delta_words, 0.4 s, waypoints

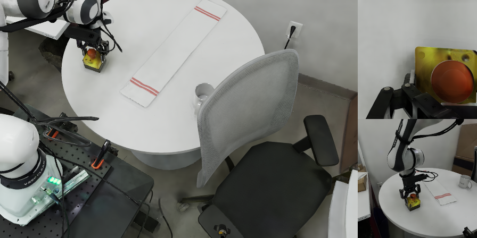R -367 1057 819, -12 95 -30, -95 -2 31, 76. Camera 1098, 0 90 45, 100 0 0

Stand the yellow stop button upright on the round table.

R left 5 down 9 near 2 tipnear 2 tipright 1 close 40
